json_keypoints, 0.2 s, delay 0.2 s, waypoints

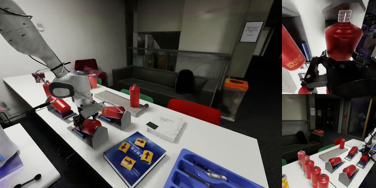R 371 -173 80, 1 6 -100, -100 -6 -1, 87. Camera 107 -782 570, 72 56 -41, 62 -79 2
{"arm": {"points": [369.8, -179.9, 199.6, 423.9, -170.2, 80.3, 317.5, -176.4, 79.2]}}

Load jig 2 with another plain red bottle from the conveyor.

{"arm": {"points": [368.9, -179.5, 199.9, 421.8, -168.2, 80.2, 315.4, -175.4, 80.0]}}
